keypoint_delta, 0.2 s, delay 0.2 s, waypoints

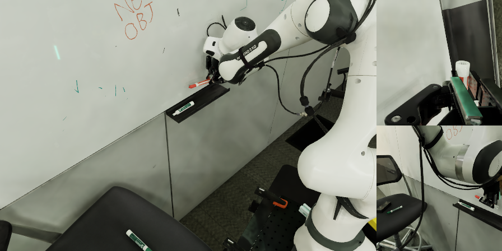R 92 788 1077, -27 90 36, 45 44 -78, 17. Camera 894, 0 70 71, 100 0 0

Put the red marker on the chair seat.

R454511353533524465508503485
